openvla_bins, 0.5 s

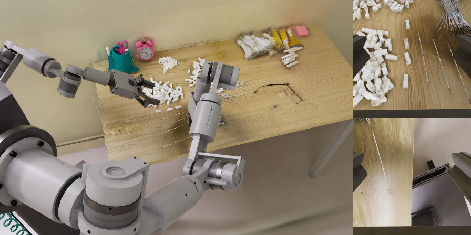R 63 64 1278, -6 58 81, 28 79 -55, 74. L -82 -92 1378, 76 20 62, 26 78 -57, 74. Camera 1188, 0 -59 -81

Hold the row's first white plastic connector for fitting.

121 122 145 125 139 126 255 128 128 128 128 128 128 255
